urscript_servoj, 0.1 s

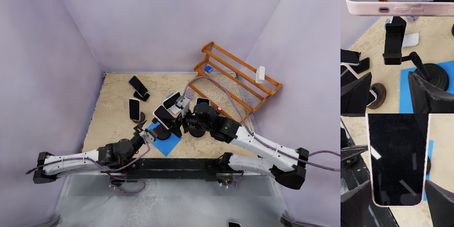R joints 56 60 56 -23 -7 10, 165 -8 257, 38 80 -46, 83 -52 -21, 75. L joints -77 29 19 2 -43 22, 172 112 216, 82 -56 -11, -54 -70 -46, 52. Camera -108 12 855, 48 0 -88, 0 -100 1
servoj([0.9851, 1.0534, 0.9769, -0.4059, -0.1191, 0.1667]) # right
rq_move(41) # right
servoj([-1.3511, 0.5074, 0.3331, 0.0318, -0.7518, 0.3825]) # left
rq_move(107) # left

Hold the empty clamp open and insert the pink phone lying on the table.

rq_move(158) # right
servoj([-1.2959, 0.5664, 0.3278, 0.1116, -0.6851, 0.3975]) # left
